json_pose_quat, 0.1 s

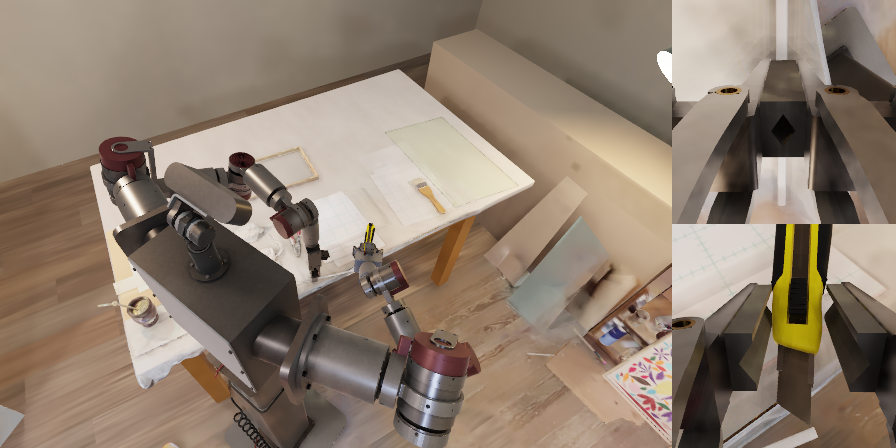R 467 -33 50, 68 42 -61, 51 -86 -2, 28. L 274 52 20, 0 0 -100, -61 -79 0, 0. Camera -220 -413 1154, 50 37 -78, 60 -80 0
{"right": {"position": [0.467, -0.033, 0.050], "rotation": [0.127, -0.865, -0.232, -0.426], "gripper": 0.028}, "left": {"position": [0.274, 0.052, 0.020], "rotation": [0.000, -0.946, 0.324, 0.002], "gripper": 0.000}}

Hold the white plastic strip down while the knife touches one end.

{"right": {"position": [0.466, -0.034, 0.032], "rotation": [0.127, -0.863, -0.236, -0.428], "gripper": 0.000}, "left": {"position": [0.276, 0.053, 0.021], "rotation": [0.000, -0.947, 0.322, 0.002]}}
